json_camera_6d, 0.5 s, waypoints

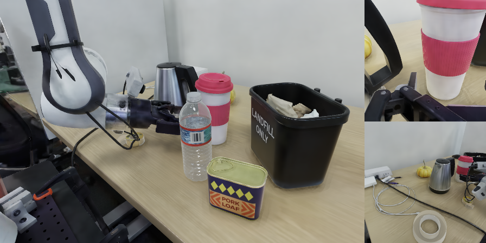R 26 -10 597, 95 6 30, 24 44 -86, 90. Camera 341, -8 -89 -45
{"arm": {"position": [0.026, -0.010, 0.597], "rotation": [0.186, -0.894, -0.407, 0.239, 0.443, -0.864], "gripper": 0.090}}

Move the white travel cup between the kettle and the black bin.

{"arm": {"position": [0.012, -0.025, 0.584], "rotation": [0.177, -0.900, -0.399, 0.196, 0.429, -0.882], "gripper": 0.090}}
